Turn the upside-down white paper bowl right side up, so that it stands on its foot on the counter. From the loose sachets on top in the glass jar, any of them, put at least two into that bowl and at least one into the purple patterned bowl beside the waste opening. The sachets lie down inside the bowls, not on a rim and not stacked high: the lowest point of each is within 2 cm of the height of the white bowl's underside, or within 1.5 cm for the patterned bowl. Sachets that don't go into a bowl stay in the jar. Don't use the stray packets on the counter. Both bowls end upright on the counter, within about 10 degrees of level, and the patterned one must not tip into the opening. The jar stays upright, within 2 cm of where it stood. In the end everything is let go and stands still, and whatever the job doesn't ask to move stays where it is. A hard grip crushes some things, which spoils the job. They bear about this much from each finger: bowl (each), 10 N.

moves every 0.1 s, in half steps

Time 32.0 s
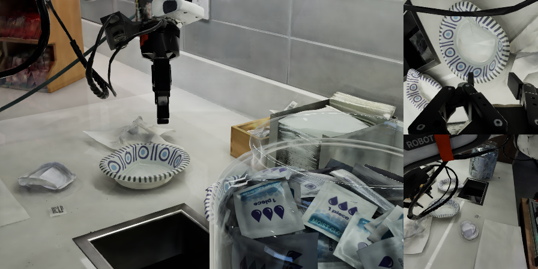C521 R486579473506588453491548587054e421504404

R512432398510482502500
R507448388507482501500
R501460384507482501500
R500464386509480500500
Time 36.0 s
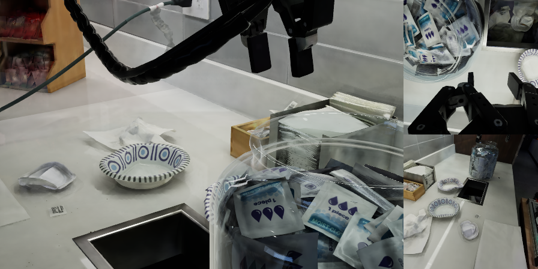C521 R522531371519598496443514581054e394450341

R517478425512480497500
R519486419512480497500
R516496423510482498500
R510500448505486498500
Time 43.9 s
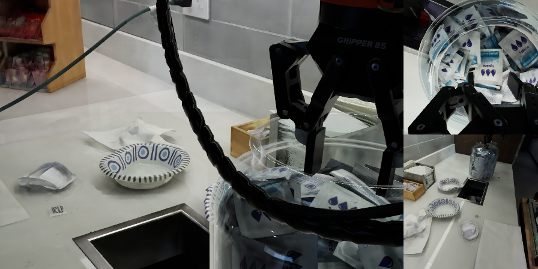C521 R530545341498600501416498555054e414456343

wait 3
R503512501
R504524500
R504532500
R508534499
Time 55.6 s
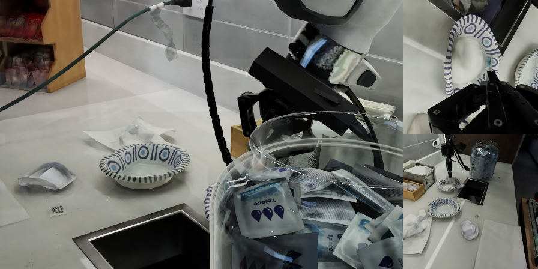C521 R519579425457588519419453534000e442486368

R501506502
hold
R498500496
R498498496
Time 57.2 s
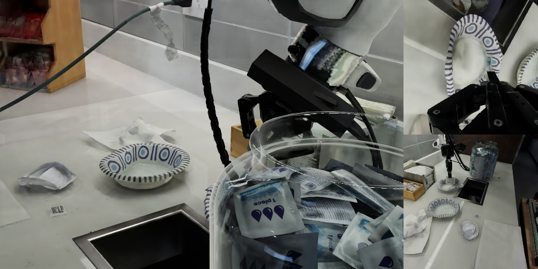C521 R519580425457588518419453535000e442486369

R500528500
R503524501
R503524503
R505524502
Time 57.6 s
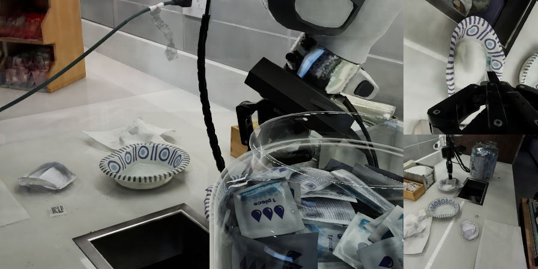C521 R518582424457588518419453536000e442486369

R506528504
R508530503
R508532503
R509526505
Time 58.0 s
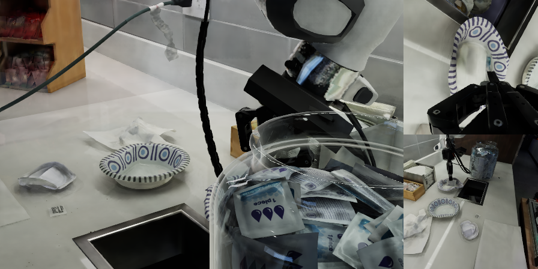C521 R518584424457589518419454536000e442486369

R507520506
R507516506
R508512508502498499522
R507512506502498499521
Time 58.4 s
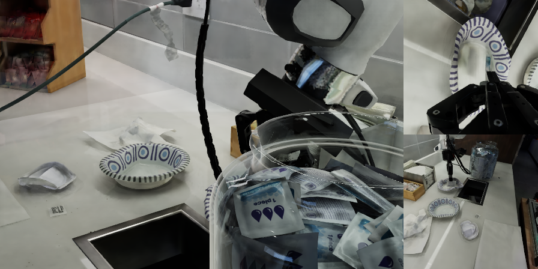C521 R518585424457589518419454536007e442487369

R507512506502498499520
R507512506502498499510
R507508506
R506504504
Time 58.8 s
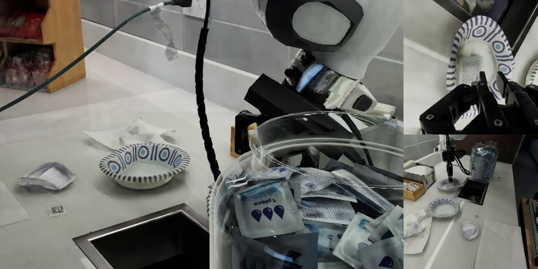C521 R518587424457589518419454535022e442488370

R506500504
R505496502
R504496500
hold
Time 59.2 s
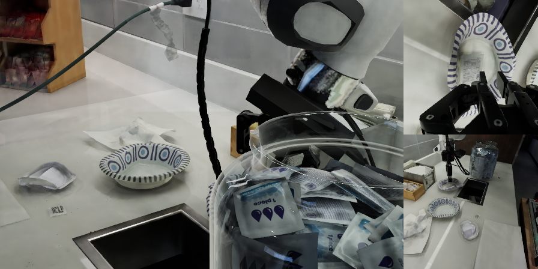C521 R519587425458589518418454535022e443488370

hold
hold
hold
hold
hold
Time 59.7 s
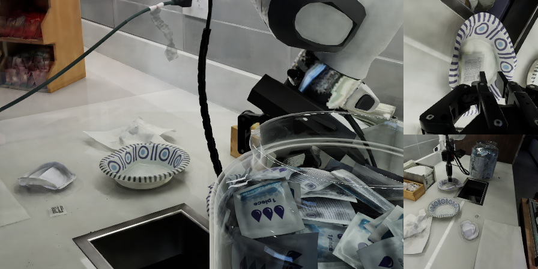C521 R520587425458589519418454535022e443488370

hold
hold
hold
hold
hold
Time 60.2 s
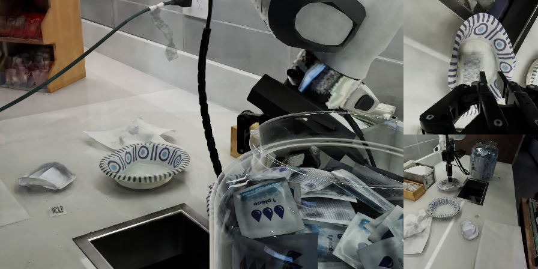C521 R519587425458589519419454535022e443488369

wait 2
R510456493
R520410487
R528380464501504493500
R530366441503510488500
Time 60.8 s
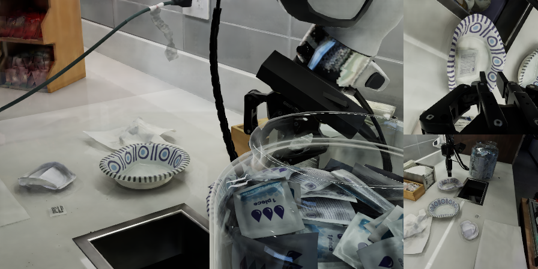C521 R521579424457588520418453534022e443488368

R525370412504516481500
R514376393505520478500
R503386383507522475495
R497394381509522472495
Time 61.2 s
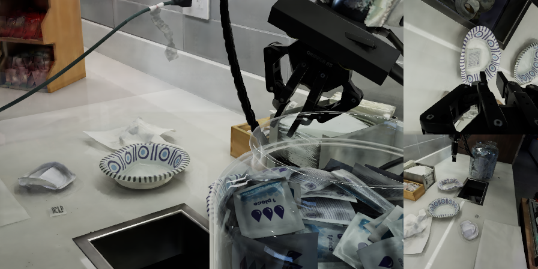C521 R529557409470592527417461540019e436475359

R493398381511522471493
R489400382511522471500
R487406381511522475500
R484412380509522481500
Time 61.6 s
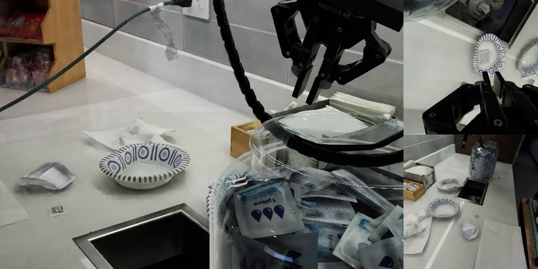C521 R532541391485593532418470548014e425463351

R483428392507518486500
R485444402505516491500
R485454412504514494500
R485474441503510497500
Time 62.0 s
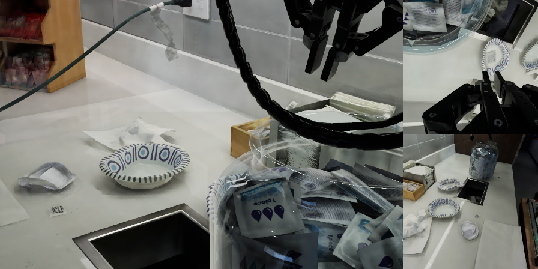C521 R532531376492593535421473555014e418458346

R481482438501510502500
R480486430496510506500
R478488422495512509500
R477498409489512516500
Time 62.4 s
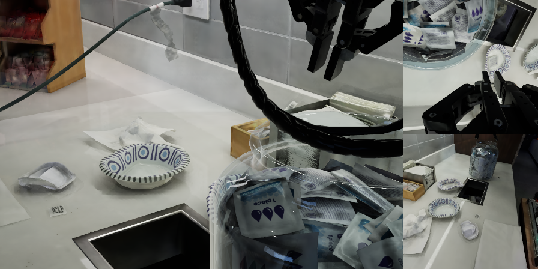C521 R530529366491593535425470559014e417458343

R477504405483514521500
R482512410479514522500
R493514435482510519500
R497518444483510516500
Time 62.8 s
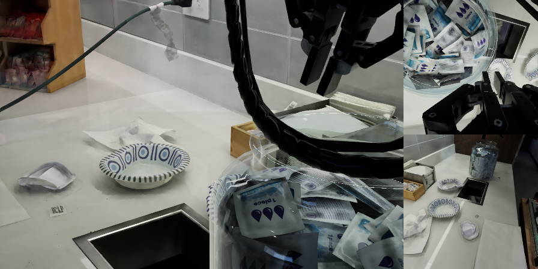C521 R527529355483594531430467563014e419459342

R500518450483508516500
R500516450482508514500
R499512454483508512500
R501510458485508511500
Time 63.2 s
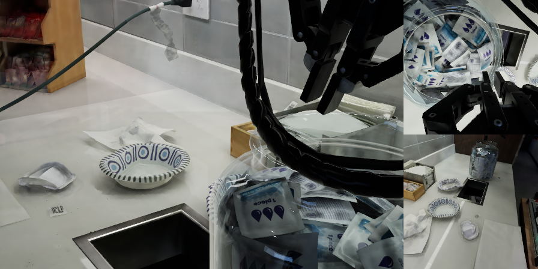C521 R526531350478594527434465566014e423460342

R499508463486508508500
R500506465488506508500
R501506467488506508500
R501506467488506508500
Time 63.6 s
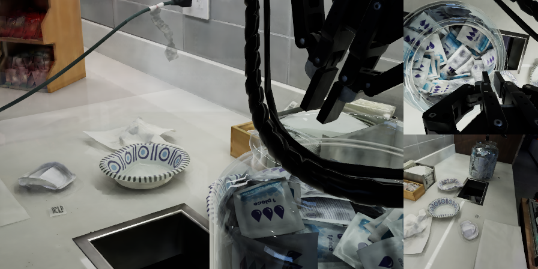C521 R525532347475593525436465569014e425462342

R501506469490506507500
R502506475491504504500
R503504481491504504500
R502502484492504501500
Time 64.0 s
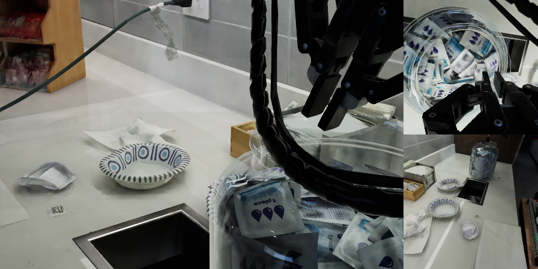C521 R525533345473593524438464569014e426463341

R501500487492504501500
R501500487492504501500
R501500488494502501500
R502502495
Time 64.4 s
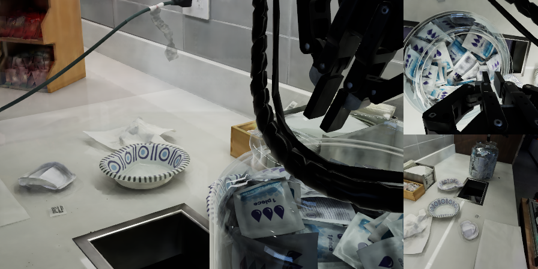C521 R525533344473594522439465571014e426463341

hold
hold
hold
hold
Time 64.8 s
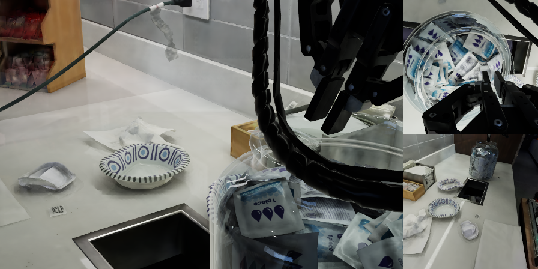C521 R526533343473594521439466572014e427463342

hold
hold
hold
R494516505509498511500
R486534513519496524500
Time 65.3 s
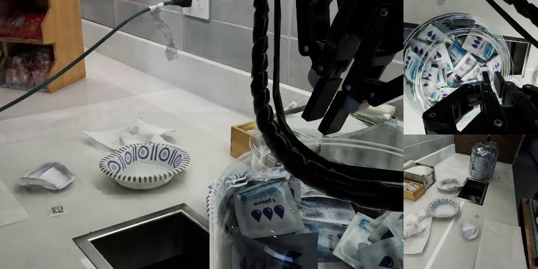C521 R525533343472594521439466572014e427463342

R487548519530496533500
R495556522535496535500
R503548516531496526500
R507538516528496518500
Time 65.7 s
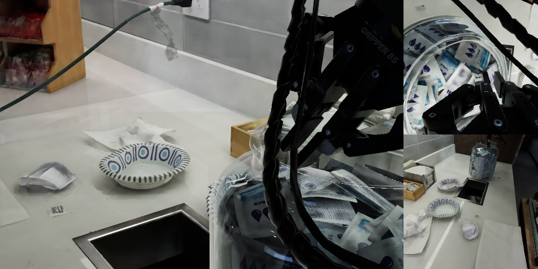C521 R521540345456585530447448567014e436471340

R506524519525496513500
R503514521524496509500
R502508519523496507500
R502506519519496503500
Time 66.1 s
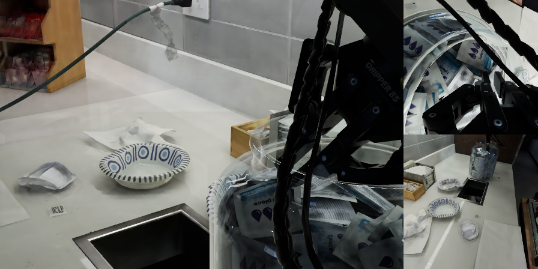C521 R520545347448578534451440563014e441476339

R501506517515498500500
R499508518514498498500
R497506519514500498500
R497506517514500496500
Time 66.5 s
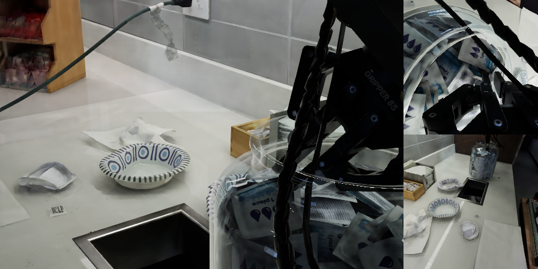C521 R520546347447578535451439562014e442477339

R498504516514500496500
R498502516514500496486
R500502515512500497486
R499502513512500497488
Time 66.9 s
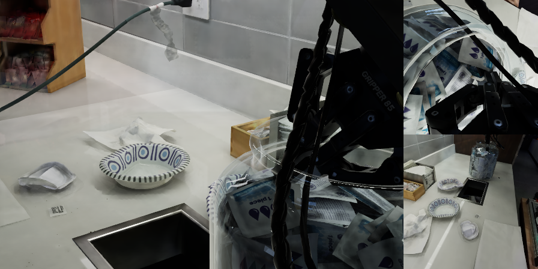C521 R519546348447577535451438561006e442477339

R502504510511500495493
R502504510511500495495
R502504510509502496495
R502504510505502498495
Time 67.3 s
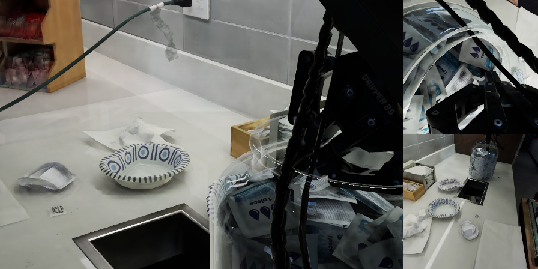C521 R519547348447576538450436559004e442477338

R502504510
R502504510
R502504510
R502504510
R502504510
R502504510
R502504510
R502504510
R502504510
R502504510
R502504510
R502504510
R512488501498500496496
R520472496497500493496
R527456488487502482496
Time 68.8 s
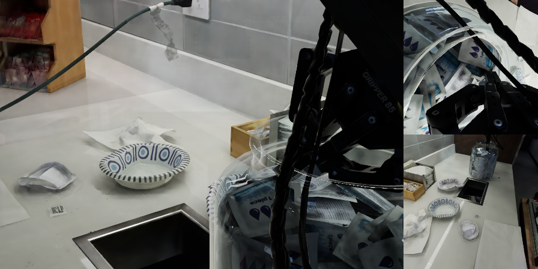C521 R520546348449577539450437559004e441476338

R531442482475504469496
R530432474468506462496
R518428468460506459497
R507422471469508459498
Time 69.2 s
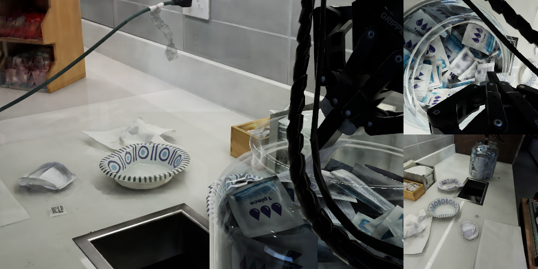C521 R526538347463587532441451564001e436470339

R496418476480508459500
R488414488497508460500
R483414497510508458500
R479432527515504469499
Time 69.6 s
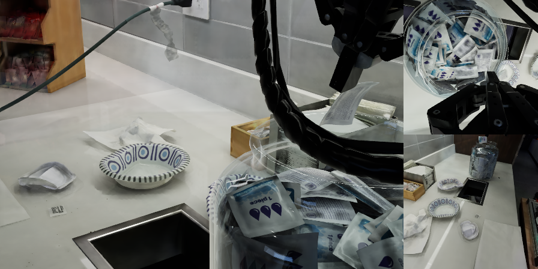C521 R529525346486594531434468568001e421459340

R476450559516502477499
R477470563512500488499
R483488575509498491499
R486496583508500494499
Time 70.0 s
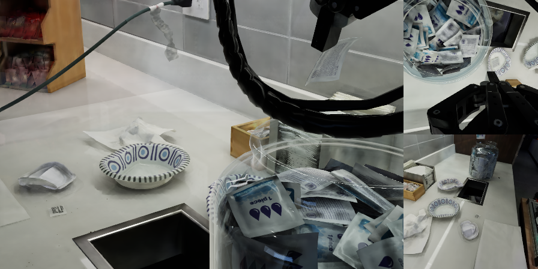C521 R527520355493593537431469565001e412455340

R489498593509502496499
R488496571505504498499
R485500570504504500499
R482502572503504503499
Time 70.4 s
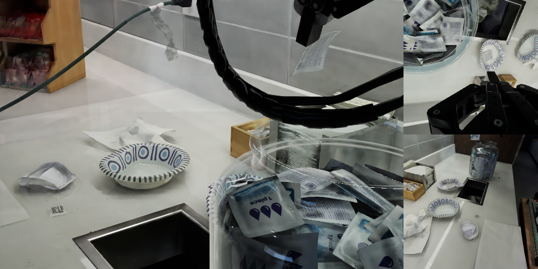C521 R526521366494591540429468563001e410454341

R479506581504504505499
R485504564502506504499
R483508565500506504499
R480514568501506506499
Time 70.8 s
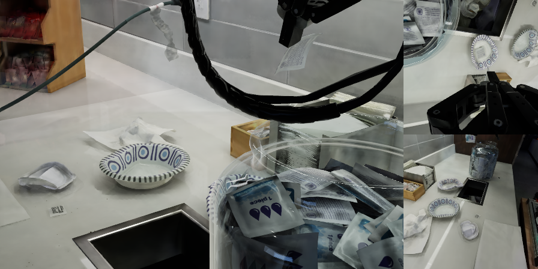C521 R524524378492591541430466562001e409454343

R475518577501506506499
R479512562501504506499
R480514564499504507499
R479514566499504507499
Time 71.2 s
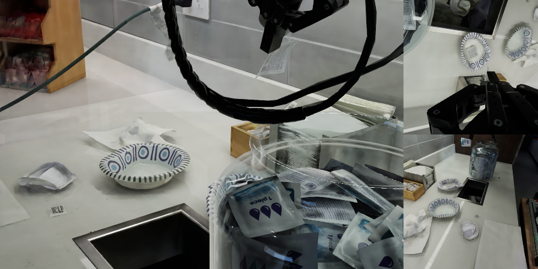C521 R520528390489590542431463562001e409454345

R479520577499506507499
R486516561499506507499
R487520565499506507499
R489522568499504507499
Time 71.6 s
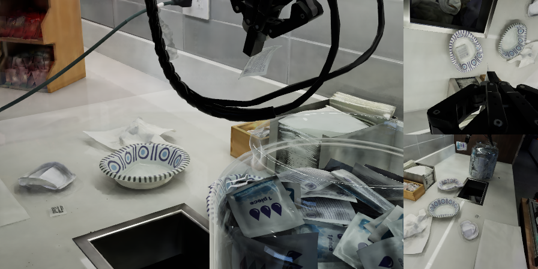C521 R516531400487590542432461562001e409454347

R487526578499504507499
R491520563499504507499
R487524565499504507499
R481526565500506509499
